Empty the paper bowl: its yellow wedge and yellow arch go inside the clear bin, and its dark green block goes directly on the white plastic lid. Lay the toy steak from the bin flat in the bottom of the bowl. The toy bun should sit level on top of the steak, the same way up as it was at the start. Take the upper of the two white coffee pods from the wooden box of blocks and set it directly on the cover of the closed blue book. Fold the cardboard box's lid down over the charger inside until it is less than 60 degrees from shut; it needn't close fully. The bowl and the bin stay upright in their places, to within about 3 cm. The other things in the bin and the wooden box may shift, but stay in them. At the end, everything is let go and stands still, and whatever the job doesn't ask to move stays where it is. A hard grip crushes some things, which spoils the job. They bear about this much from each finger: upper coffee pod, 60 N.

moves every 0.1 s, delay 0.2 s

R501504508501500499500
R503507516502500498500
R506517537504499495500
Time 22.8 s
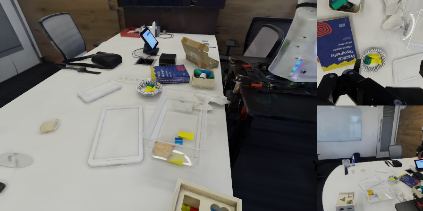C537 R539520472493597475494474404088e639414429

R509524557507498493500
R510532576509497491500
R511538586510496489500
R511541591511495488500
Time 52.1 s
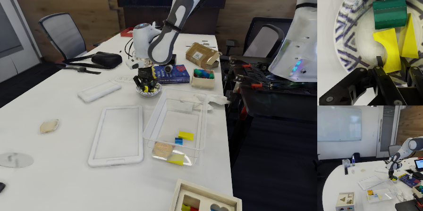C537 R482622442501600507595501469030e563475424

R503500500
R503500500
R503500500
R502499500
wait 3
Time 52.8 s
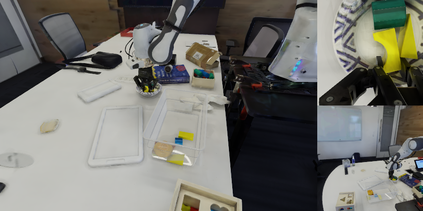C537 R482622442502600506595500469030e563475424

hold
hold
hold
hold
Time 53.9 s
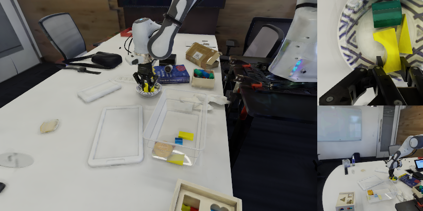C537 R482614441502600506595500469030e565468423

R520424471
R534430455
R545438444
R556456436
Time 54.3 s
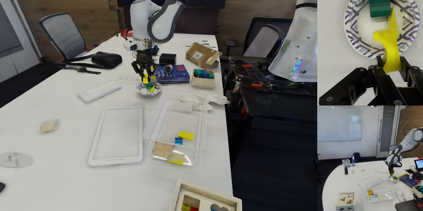C537 R484594434502600505596500471030e572454420

R561469433502502500490
R562482433503502501490
R559489434503502502490
R554499437503502503490
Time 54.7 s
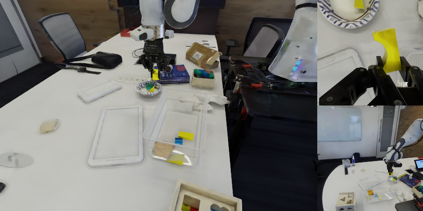C537 R498584415504600504596497471030e582440413

R550505439503502504490
R540522451503502504490
R531537460502502505490
R516556477502502504490
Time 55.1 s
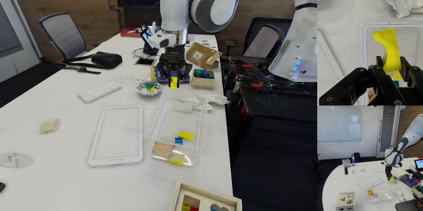C537 R517584394506600505595496470030e590434405

R504571489501501504490
R494575497501501504490
R488573500501501504490
R484561498500501503490
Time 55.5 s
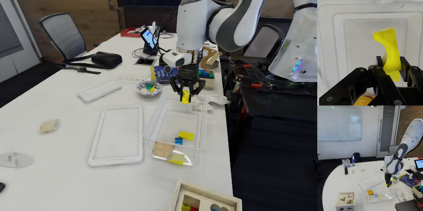C537 R528600387505600506595497470030e586440398

R481550495500501503490
R480538493499502503490
R481530492499502504490
R483521491499502504490
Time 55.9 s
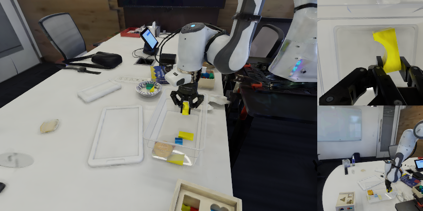C537 R528615389505600508595498470030e578450395

R484515491498501503490
R485511491498501503490
R486508492498501503490
R486508492499501503515
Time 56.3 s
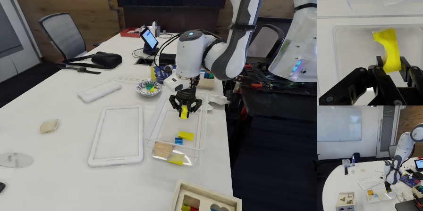C537 R527618389505600508595498470030e576454394

R487508493499501503515
R489507494499501503515
R493506496499501502509
R497504498
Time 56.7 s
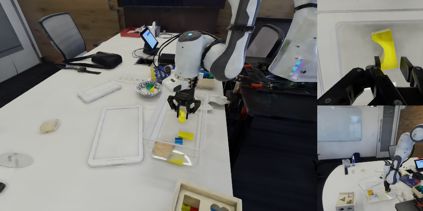C537 R525619387502600507595500469045e575455394

R499502500
hold
hold
R501498500
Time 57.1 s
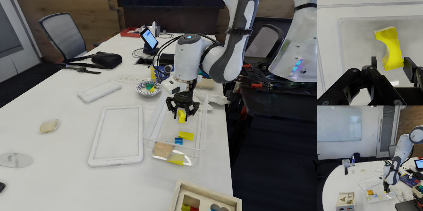C537 R523621387502600506595501469045e574457395

R501498500
R501498500
R501498500
R501498500
R501498500
R501498500
R501498500
R501498500
R501498500
R501498500
R501498500
R502499500
R502499500
R502499501
R502499501
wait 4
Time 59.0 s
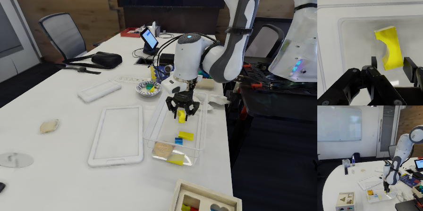C537 R524620387501600506595501469045e574456395

hold
R500491499
R500481499
R500466499
R500454499
R496438508500499499500
R491426516500497498500
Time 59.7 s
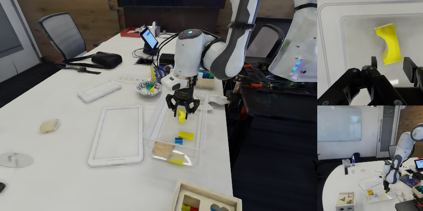C537 R523616386501600506595501469045e577452396

R482428536499494498500
R474435553497492498500
R467454569496490498500
R463470576495489498500
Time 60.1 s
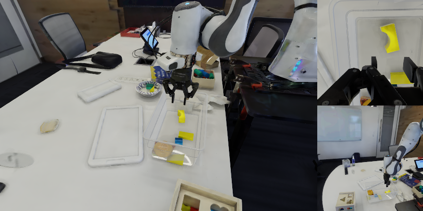C537 R519596389501600506596500471045e584440402

R459487575494488498500
R455498572494487498500
R452509567493487498495
R449518565493487498495
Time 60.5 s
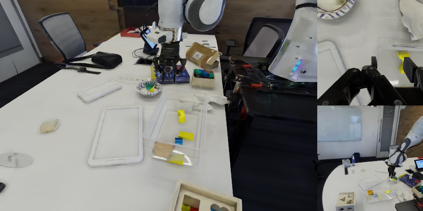C537 R508584417502600503598499481045e586436417

R449534560492488498495
R449546556492489498500
R457561540492492499500
R464571525493494499500
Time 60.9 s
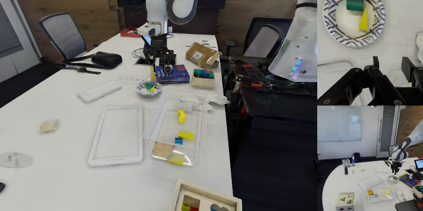C537 R498586436503600501600497492040e581441427

R475570508494496500500
R481565497495497500500
R483550493495498502500
R485537494496499502500
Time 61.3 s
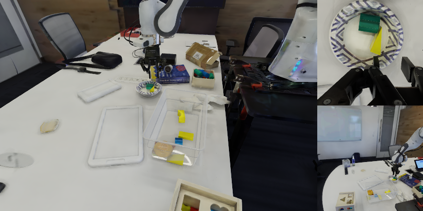C537 R492602446506600498600494498040e572455434

R486524497496499503500
R487515499497500503500
R488510499497500503500
R489509499497500502500
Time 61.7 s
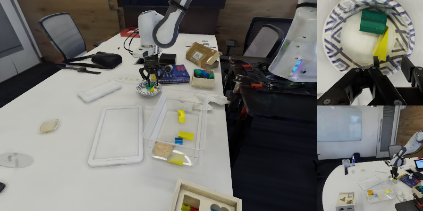C537 R491611445506600497600493499040e569462435

R490509499497500502500
R491510498497500502500
R493509499497500502500
R495508499
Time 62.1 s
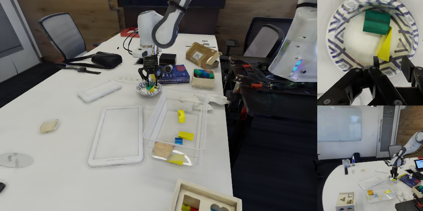C537 R490612445505600496600495499040e568464435

R497505500
R498501500
hold
R500497499
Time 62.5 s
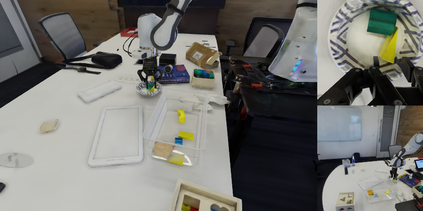C537 R488614445504600494600496499040e567466436

R501498499
R502498500
R502498500
R502498500
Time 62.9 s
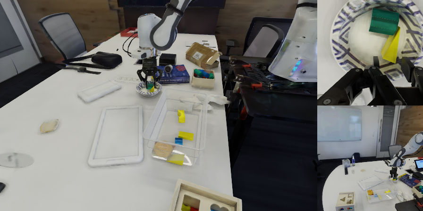C537 R488614445504600494600496499040e567466436

R502498500
R502498500
R502498500
R502503500
R502507499
R502512499
R502516499
R502519499
R500520499
R498520499
R497519500
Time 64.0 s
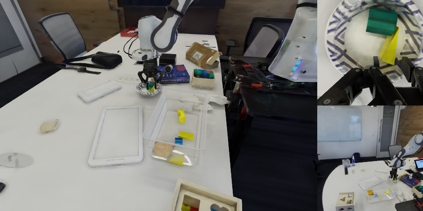C537 R489617444505600494600495499040e567468436

R495515500
R494511500
R494508500
R494506500
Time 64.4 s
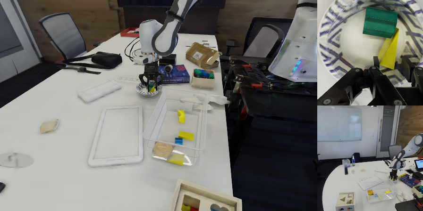C537 R490620444505600493600495499040e566470437

R495506500
R496506500
R497505500501499500460
R498503500501499500460
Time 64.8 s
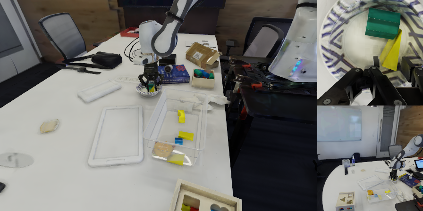C537 R489621444504600493600496498040e566471437

R499501500501499500463
R500499501501499500473
R501499502501500499476
R502499503501500499476
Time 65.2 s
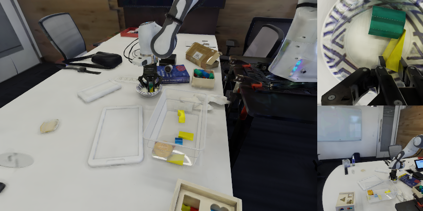C537 R488622443504600494600496499024e565472436

R502499503501500499476
R502499503
R502499501
R501499501
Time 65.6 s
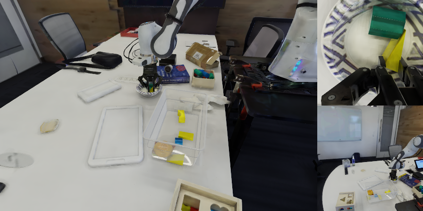C537 R488622444504600494600496499024e565472436

hold
hold
hold
hold
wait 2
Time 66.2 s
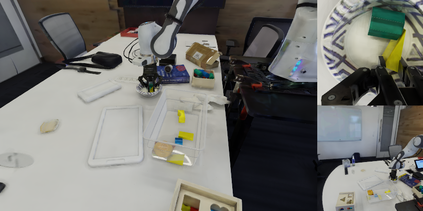C537 R488622444504600494600496499023e565472436

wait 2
R501492500
R501484500
R501475501
R501467501
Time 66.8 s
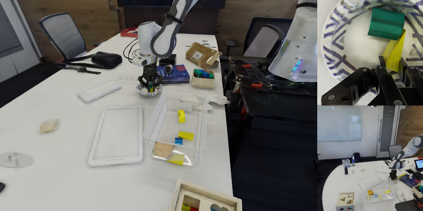C537 R488622444505600494600495500023e565472436

R503452500
R507441499
R513427487500498500490
R519418476500497500490
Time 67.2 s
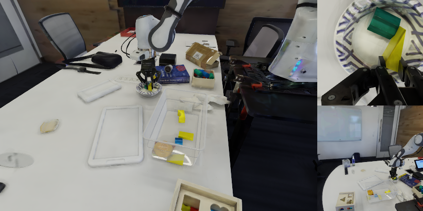C537 R486614445504600495600496500023e567467435

R530423454500494501490
R539431437500492501490
R548451423501490501490
R553466418501489501490
